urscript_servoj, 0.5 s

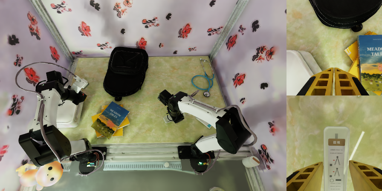R joints 38 84 51 -59 16 104, 202 -204 59, 14 -24 -96, -91 -42 -3, 42. L joints 18 76 63 -59 24 50, 285 332 158, 40 -30 -87, -57 -82 1, 0. Camera -116 0 846, 51 -1 -86, -1 -100 0
servoj([0.6678, 1.4584, 0.8887, -1.0362, 0.2706, 1.8113]) # right
rq_move(140) # right
servoj([0.3145, 1.3230, 1.1042, -1.0325, 0.4234, 0.8748]) # left
rq_move(255) # left

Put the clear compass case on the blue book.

servoj([0.9058, 1.5934, 1.0972, -1.0877, 0.2336, 1.6083]) # right
rq_move(182) # right
